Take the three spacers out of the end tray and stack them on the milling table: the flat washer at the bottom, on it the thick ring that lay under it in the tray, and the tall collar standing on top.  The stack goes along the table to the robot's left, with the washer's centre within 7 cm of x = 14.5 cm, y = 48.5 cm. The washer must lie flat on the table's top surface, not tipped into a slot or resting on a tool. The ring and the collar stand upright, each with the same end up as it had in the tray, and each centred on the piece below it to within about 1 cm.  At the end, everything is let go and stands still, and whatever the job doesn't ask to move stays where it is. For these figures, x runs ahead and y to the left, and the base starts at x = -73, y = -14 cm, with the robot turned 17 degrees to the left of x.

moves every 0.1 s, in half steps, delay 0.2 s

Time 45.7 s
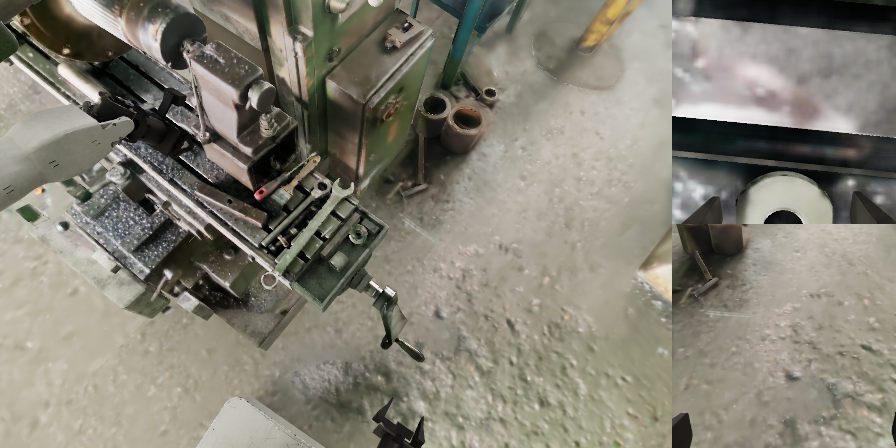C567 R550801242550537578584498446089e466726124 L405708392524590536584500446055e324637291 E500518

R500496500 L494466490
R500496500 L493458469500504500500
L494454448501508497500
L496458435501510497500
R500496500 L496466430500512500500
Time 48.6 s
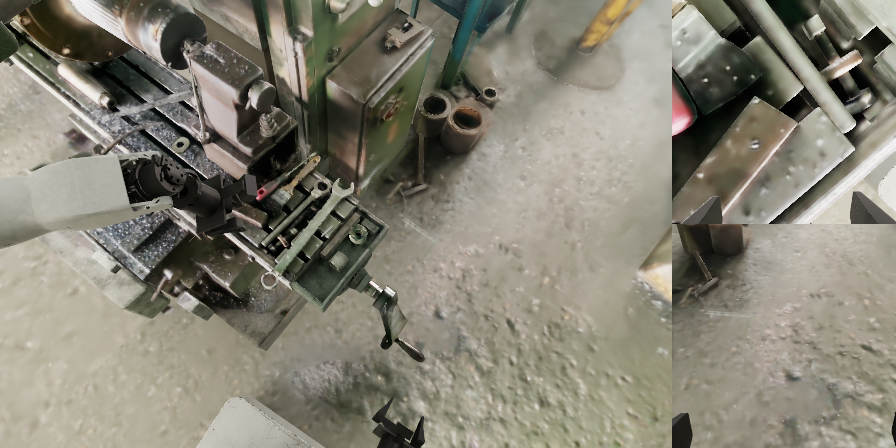C567 R550801242550537578584498446089e466726124 L451695335542590508516501401055e327632294 E500518

L574502479500526500500
R502496499 L574512479498528501500
L575508485498530501500
L571500497500526500500
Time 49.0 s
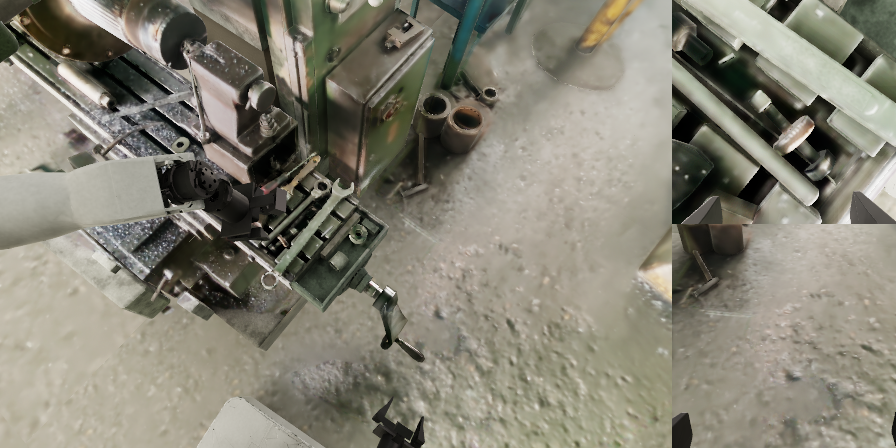C567 R550801242550537578584498446089e466726124 L465696330543590500497501400055e338634300 E500518

L578490502502526499500e573508529
R500496500 L580488506502530499500e579514527
L576498506501526497500
L570516496498526501500
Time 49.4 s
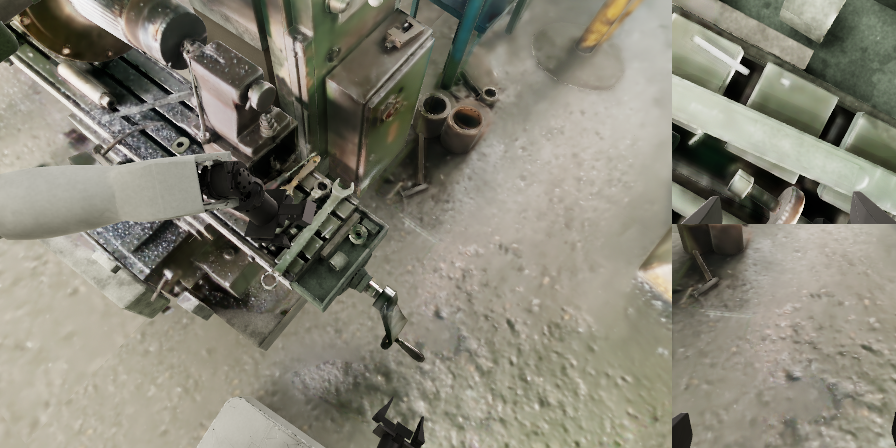C567 R550801242550537578584498446089e466726124 L478697330541591491478501402055e352634306 E500518

L571514497498528501500
L569500506500526500500e578516514
R500496500 L574498503500532500500e583524511
L575500502501534497500
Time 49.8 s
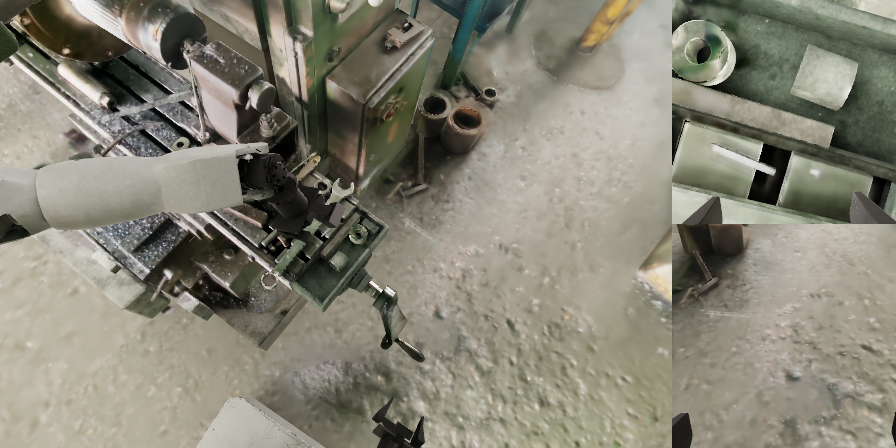C567 R550801242550537578584498446089e466726124 L489701331539591483462499407055e365636310 E500518

L546516498501522502500
L535520493498512501500
R500496500 L533514497497508499500e537530496
R500496500 L527516507500506500500e535534496
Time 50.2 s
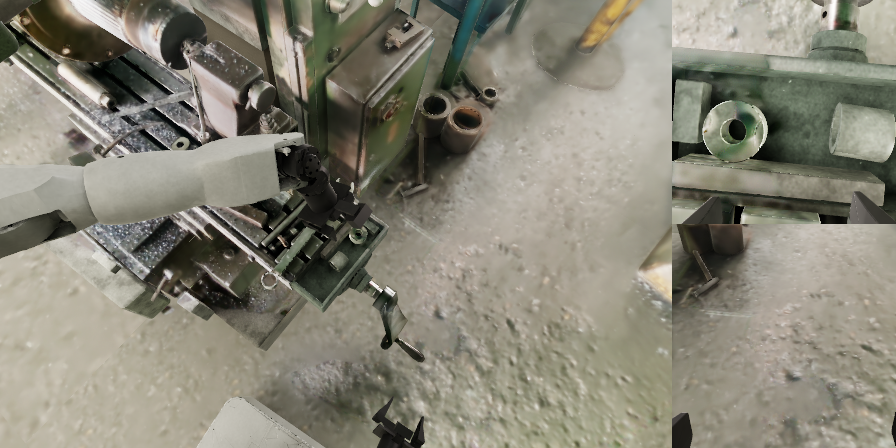C567 R550801242550537578584498446089e466726124 L503701331535591477444501417055e381639312 E500518

L524522497
L515524494498504504500
L519510493
L519504496500504500500
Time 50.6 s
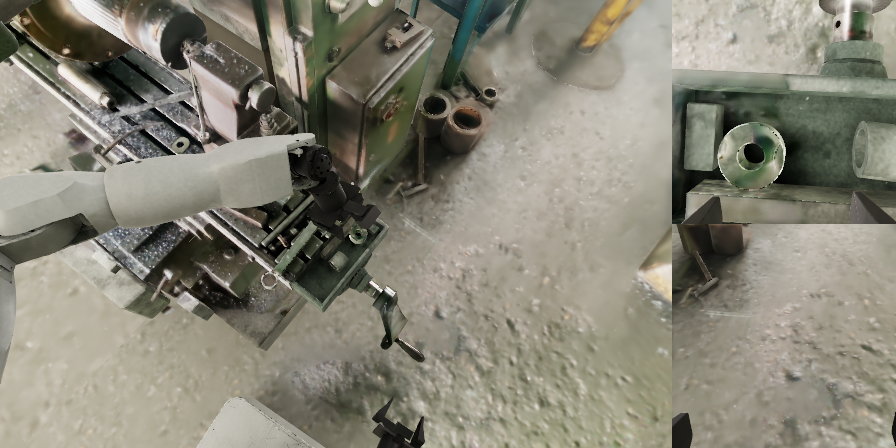C567 R550801242550537578584498446089e466726124 L507704333535591476441501419055e386643311 E500518

R500496500 L515504498e516514495
L512506500500504500500e516518495
R502496499 L511512496
L511504496
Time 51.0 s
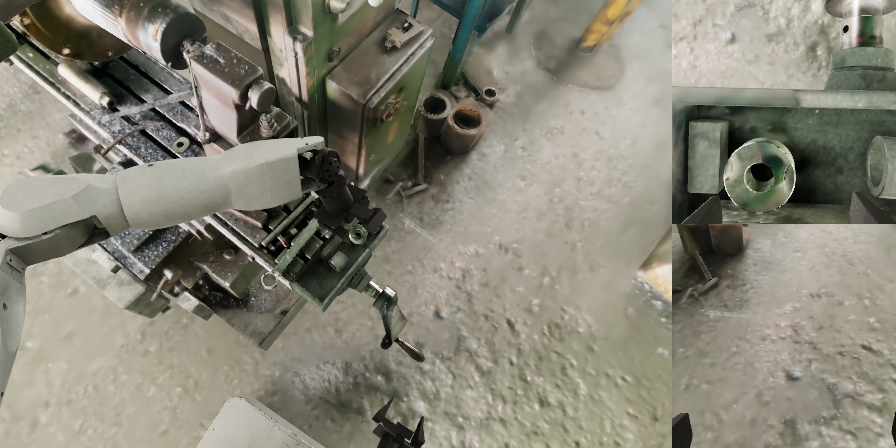C567 R550801242550537578584498446089e466726124 L510706334534591476440501420055e389645311 E500518

L507498496
L502494496
R500496500 L500494500
L500494500
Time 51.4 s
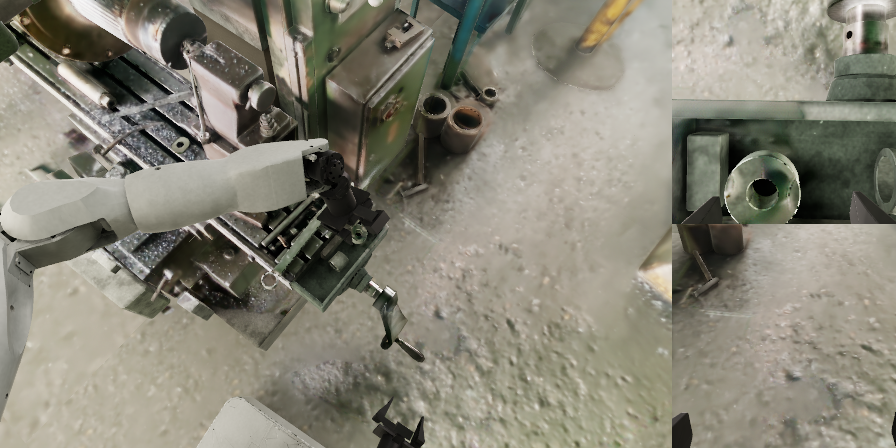C567 R550801242550537578584498446089e466726124 L511708333534591475439501421055e391647311 E500518

R500496500 L502494499
R500496500 L500494500
R500496500 L500494500
R500496500 L500494500
R500496500 L500496500
L500496500
R500496500 L500496500
R500496500 L500496500
R500496500 L500496500
L500496500
L500496500
L500496500
R501496502 L500496500
L500496500
L500496500
R500496500 L500496500
R500496500
R500496500 L500496500
L500496500
L500496500
R500496500
R500496500 L502506496500502500469
L504516495500502500469
R500496500 L505516497500500500482
R500496500 L506518494
